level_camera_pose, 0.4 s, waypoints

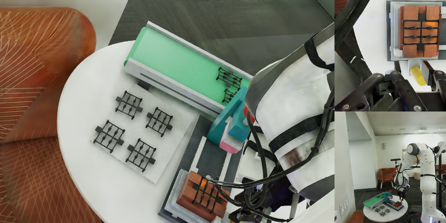R 400 600 392, -10 99 11, 34 -8 94, 36. Camera 702, 30 69 66, 92 -40 0
R600650348490599511534492594036

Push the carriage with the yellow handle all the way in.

R605656340483597517533489594000
